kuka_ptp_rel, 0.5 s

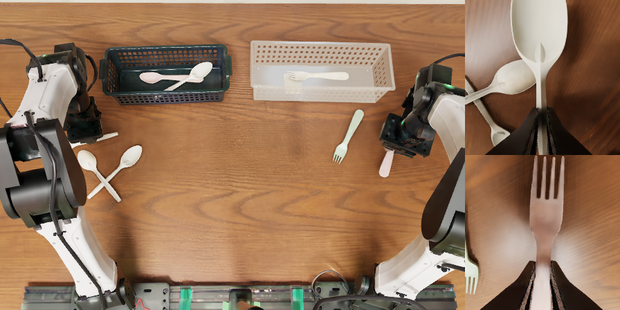R joints -15 108 73 -53 1 8, 329 -349 48, 2 -2 -100, -41 -91 1, 15. L joints 11 120 90 -66 -8 -95, 354 348 44, -15 12 -98, 95 29 -11, 9. Camera 25 31 888, 32 -1 -95, 0 -100 1

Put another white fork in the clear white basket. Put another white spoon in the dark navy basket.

R: PTP_REL {A1 9.62, A2 10.74, A3 24.07, A4 -8.83, A5 -1.42, A6 41.43}
R: GRIP(0.0)
L: PTP_REL {A1 -10.46, A2 6.64, A3 20.52, A4 -5.49, A5 4.99, A6 -3.85}
L: GRIP(0.0)
